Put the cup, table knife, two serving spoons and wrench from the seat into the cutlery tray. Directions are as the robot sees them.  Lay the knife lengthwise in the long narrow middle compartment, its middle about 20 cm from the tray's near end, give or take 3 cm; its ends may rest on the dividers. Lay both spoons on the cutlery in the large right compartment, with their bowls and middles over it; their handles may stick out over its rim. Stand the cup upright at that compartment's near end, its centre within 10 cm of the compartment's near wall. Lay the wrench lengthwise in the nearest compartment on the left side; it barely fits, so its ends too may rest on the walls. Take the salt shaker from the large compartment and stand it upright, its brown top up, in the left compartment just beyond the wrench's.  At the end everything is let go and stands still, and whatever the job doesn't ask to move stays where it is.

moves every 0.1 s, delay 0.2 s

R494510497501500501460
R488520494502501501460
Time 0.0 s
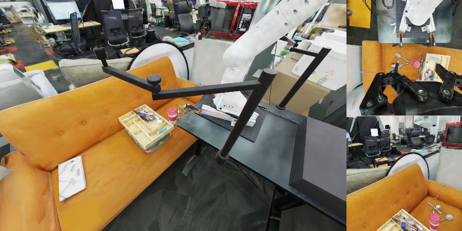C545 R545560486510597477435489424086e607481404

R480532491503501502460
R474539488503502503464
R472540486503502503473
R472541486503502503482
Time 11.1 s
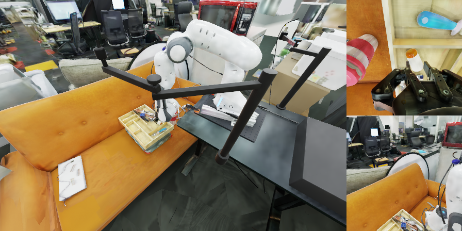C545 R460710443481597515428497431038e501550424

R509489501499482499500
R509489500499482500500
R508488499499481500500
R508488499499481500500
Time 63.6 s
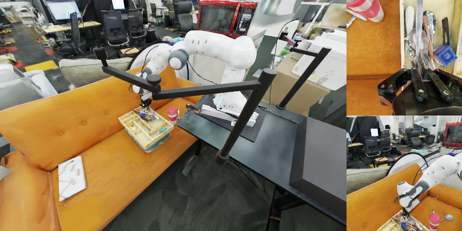C545 R432708481512598484425498433012e506568449

R495497494
R495496494
R495496493
R496496492
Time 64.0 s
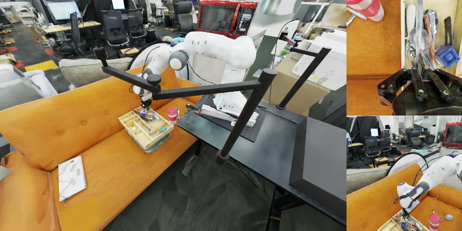C545 R432709482512598485426499432012e506570450

R496497493
R498498496
hold
hold
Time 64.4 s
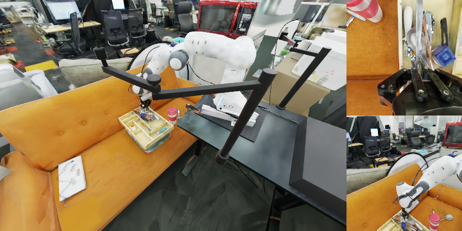C545 R431708480513598483426498433012e506570450

hold
hold
hold
hold
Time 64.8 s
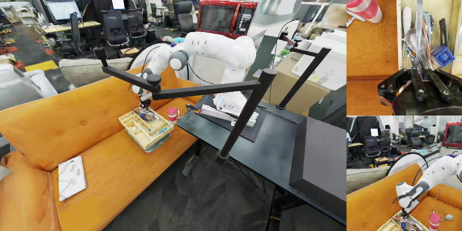C545 R431708480513598483426499433012e506570450

hold
R500503500
R500506500
R500507500
R500509500
R500510501
R499510501
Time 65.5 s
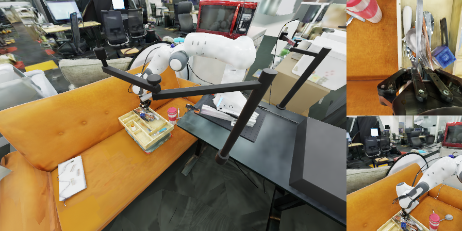C545 R431709480513598483426499433012e507571450

R499510501
R499509502
R500509502
R501509501
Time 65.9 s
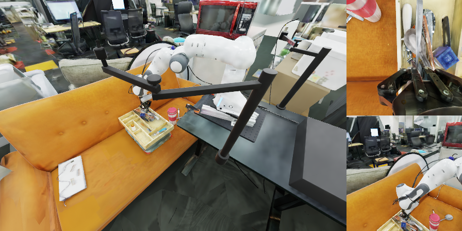C545 R431712479513598483426499433012e507574449

R500500500
R500500500
hold
hold
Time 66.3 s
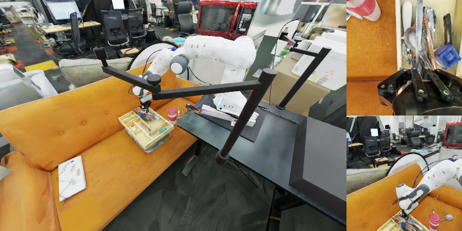C545 R431712480513598483426499433012e508576450

R500499500500500500514
R500499500500500500512
R500500500500500500511
hold
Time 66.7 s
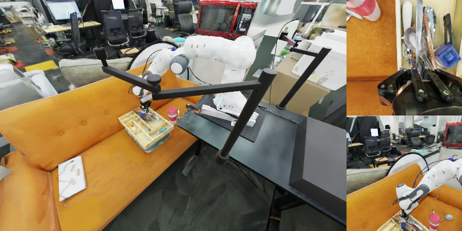C545 R431712480513598483426499433016e508576450

hold
hold
hold
hold
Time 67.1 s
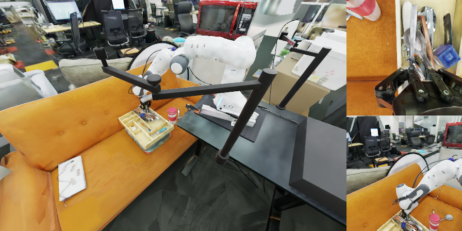C545 R431712480513598483426499433024e507574450

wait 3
R501487500
R502474500
R516457505501495500500
R531443509501491501500
R548435514502485502500
R563432515502482502500
R557448507501486501500
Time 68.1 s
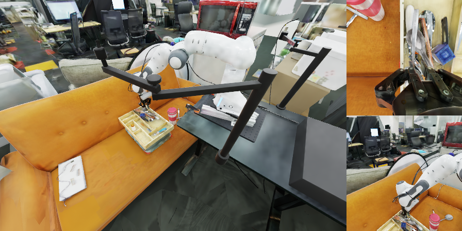C545 R433702484513598486429499429024e506563450

R566451504500485500500
R569451505501483502500
R567454507502481503500
R565456506502481503500
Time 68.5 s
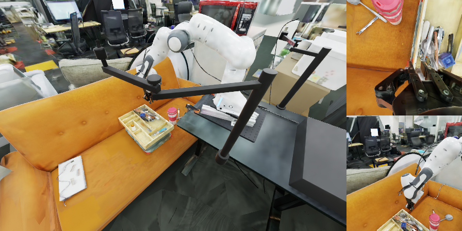C545 R446689489514598489439499421024e508542451

R561460504501482504500
R547468500501485504500
R547477500501484504500
R548484500501483504500
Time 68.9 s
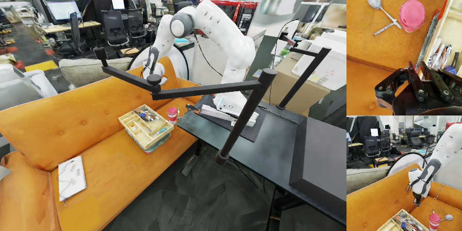C545 R460681492514599492450500413024e512528453

R552488501501481505500
R542490500501484505500
R540497498501484505500
R539503496501483506500
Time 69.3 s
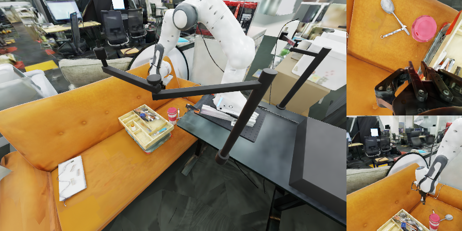C545 R473679495514599495463500407024e516521454

R541510495500481506500
R534508494500484505500
R531514495500485505500
R527520495500485506500
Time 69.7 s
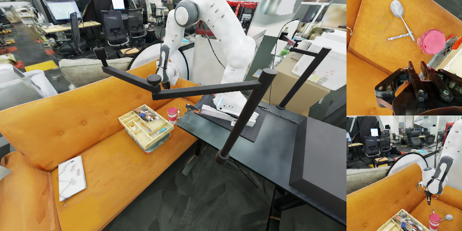C545 R484682496512599497476500403024e518519458

R528528494501484506500
R523526494501487505500
R523529494500487505500
R521532494500487505500
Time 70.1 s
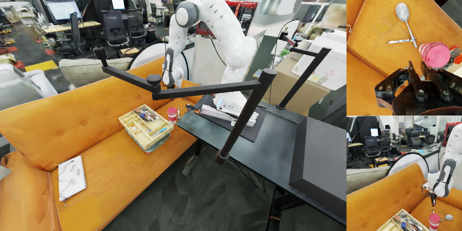C545 R494688495510599498487500401024e520522463

R522535494500486506500
R517529495500488506500
R518530494500488506500
R518532494500487506500
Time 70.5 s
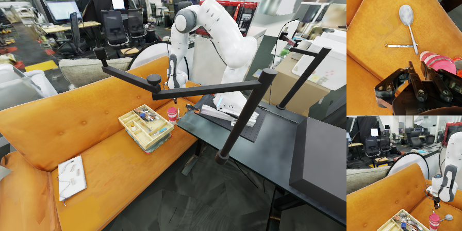C545 R501698494509600499497499400024e520530468

R519535495500486506500
R513530496501488506500
R514532497501488506500
R514534498501487506500
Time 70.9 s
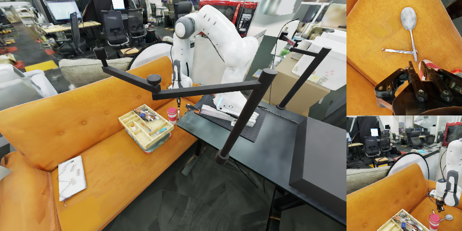C545 R510709493507600499508498400024e521540473

R517537498500486506500
R514531500501488506500
R512533501501490506500
R509533502501491505500
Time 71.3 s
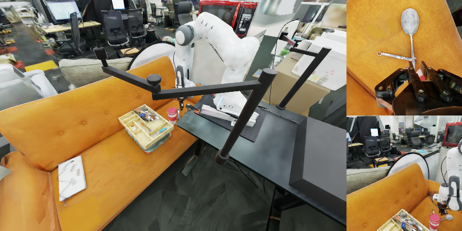C545 R515717491506600499517498401024e522548477

R506532502501491505500
R504529502501492505500
R502524502502493505500
R499520502502494505500
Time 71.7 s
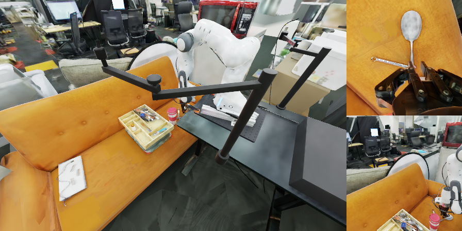C545 R521728491505600498523497403024e525559480

R496516502502495505500
R494513502501496505500
R494510502501496504500
R494509502501496504500
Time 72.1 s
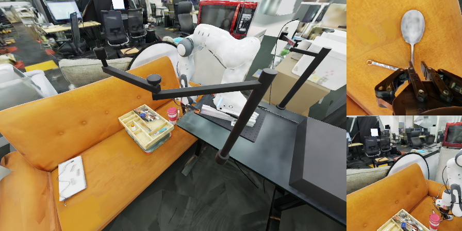C545 R522733491504600499526498403024e526565480

R495509501501497504500
R495509501501497504500
R495506500501497504500
R495503500501497504500
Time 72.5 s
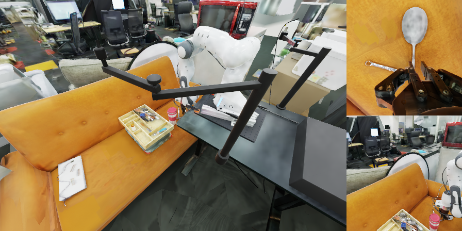C545 R522736491504600499526498403024e526568480

R495500501501497504500
R495499501501497504500
R495498501501497504500
R496498500501498503500
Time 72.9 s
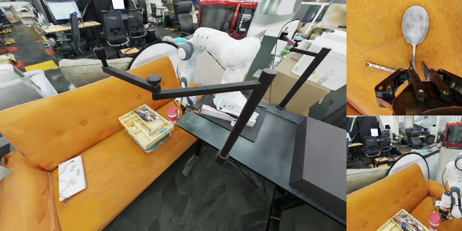C545 R522738491503600499527499404024e526570480

R497499499
R498499497
R499499497
R499499497
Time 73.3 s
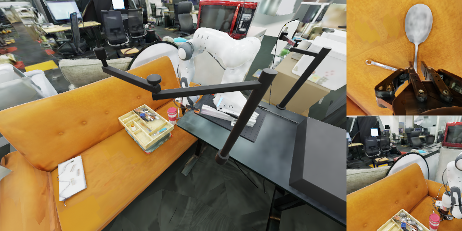C545 R521737492501600501528500404024e527570481

R500498498
R500498498
R501498499
R501498499
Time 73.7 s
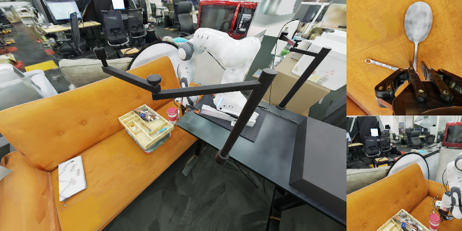C545 R520738492500600500529500404024e527570480

hold
hold
hold
hold
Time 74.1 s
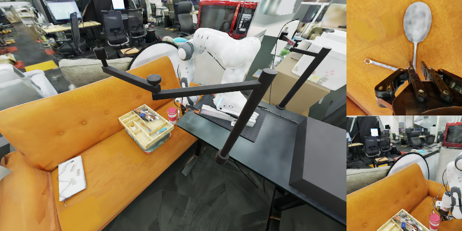C545 R521737491500600500529500404024e527570481

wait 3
R500502501
R501505502
R501507502
R501510502
R501513502
R501514502
R501517502
R500519502
R500519502
R500520502
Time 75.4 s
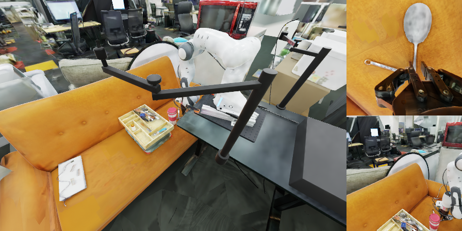C545 R521738492500600500528500404024e527571481

R499521502
R499520502
R499517501
R500515501
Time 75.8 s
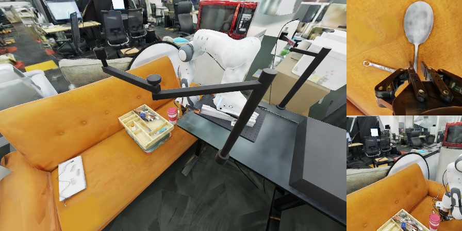C545 R521741492500600501528501404024e528573481

R500513501
R500512501
R500511501
R500510501
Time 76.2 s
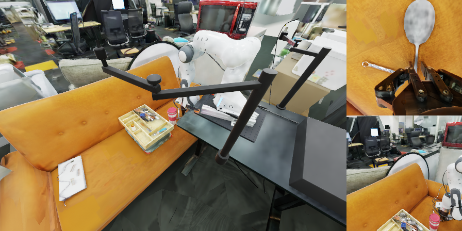C545 R521742492500600501528501404024e528575480

R500508500
R500505500
hold
hold
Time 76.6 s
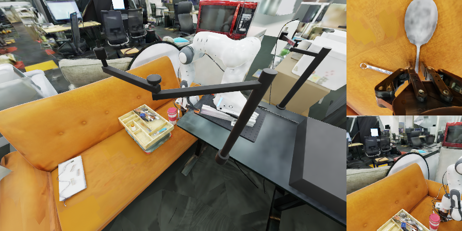C545 R521744492500600500528500404024e528577480

R500498500
R500497500
R501497500
R501497500
R501497500
R500497500
R500497499
R500497499
R500497499
R500498499
R501498499
R501498499
R501499499
hold
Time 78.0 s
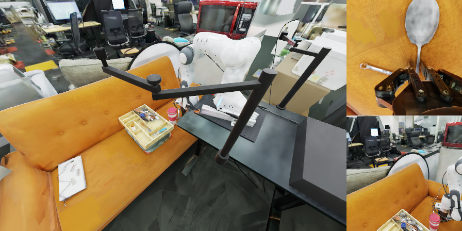C545 R521745492500600500528500404024e529577480

hold
hold
hold
R500500500500499500476
R500500500500499500476
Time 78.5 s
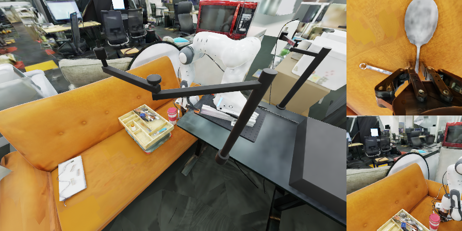C545 R521744492500600500528500404024e528577480

R500500500500500500480
R500500501500500500489
R500500501500500500492
R500500501500500500492
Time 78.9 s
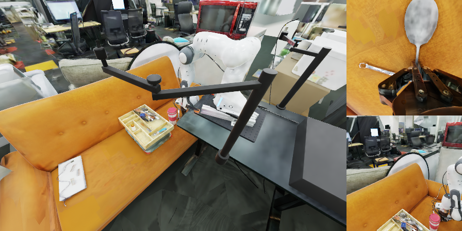C545 R521744492500600500529500404008e528576480

R500500501500500500492
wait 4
R500489500
R500477500
R493458504500504500492
R485442508500508500492
R473435514500514500492
R463432517499520499492
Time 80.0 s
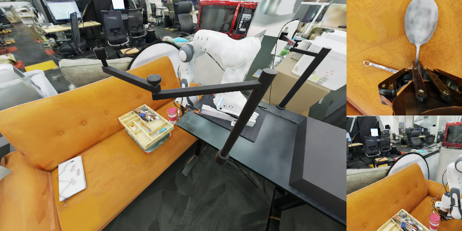C545 R519738494500600500528500404008e528569481

R457434517499525498492
R453437516499527498492
R450442512499529498492
R447446508500529498492
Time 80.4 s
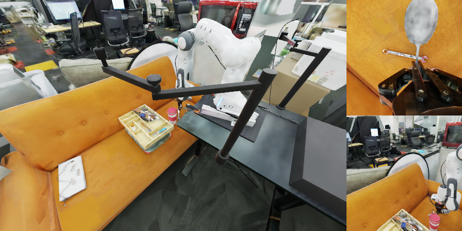C545 R509722500500600500513500401008e526554481

R449456501500527498492
R451464496500525499492
R454472495500523499492
R454479494500523499492
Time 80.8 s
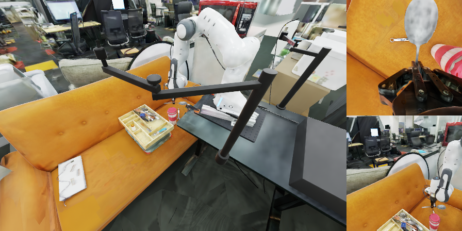C545 R492705504501600499486499401008e523540476

R453483493500523499492
R451485493501522499492
R450487491501522499492
R449490489502521499492
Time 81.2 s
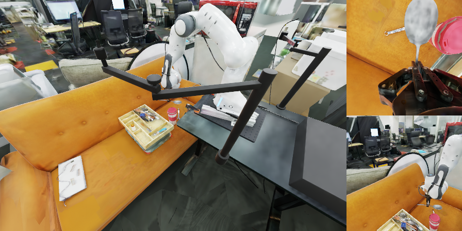C545 R479698502501600497467498406008e519535469

R449491487502521499492
R462495491502516499492
R462498489501516499492
R461500488501517499492
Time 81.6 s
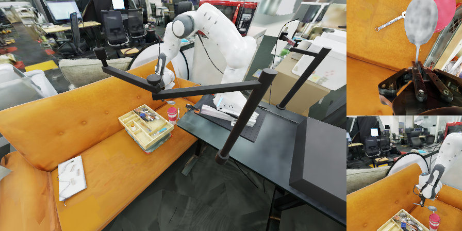C545 R467694499501600497453498412008e515534463

R455501485501519499492
R463504488502515500492
R460507486502515500492
R458509484502516500492
